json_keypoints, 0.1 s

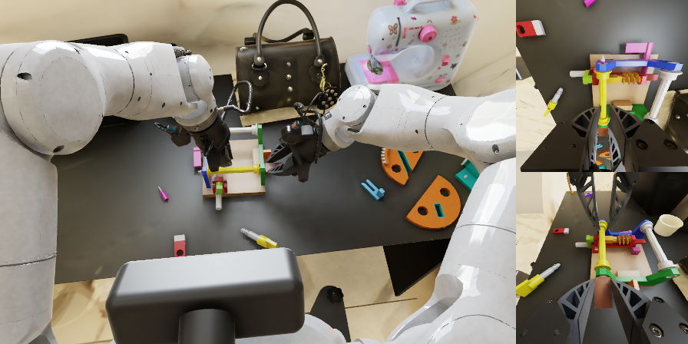R 470 -99 85, 2 71 -71, 100 -2 1, 24. L 474 4 121, 0 -26 -97, 100 -1 1, 22. Camera 0 -27 856, 51 -4 -86, -7 -100 0
{"right": {"points": [467.7, -183.4, 170.2, 447.8, -98.4, 84.9, 491.8, -99.2, 85.3]}, "left": {"points": [473.8, 34.8, 237.3, 495.2, 3.5, 121.5, 452.8, 4.0, 121.3]}}

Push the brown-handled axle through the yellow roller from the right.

{"right": {"points": [467.8, -179.6, 171.0, 459.9, -94.6, 86.0, 479.9, -94.9, 86.2]}, "left": {"points": [473.8, 34.6, 237.5, 495.1, 3.3, 121.7, 452.9, 3.8, 121.5]}}
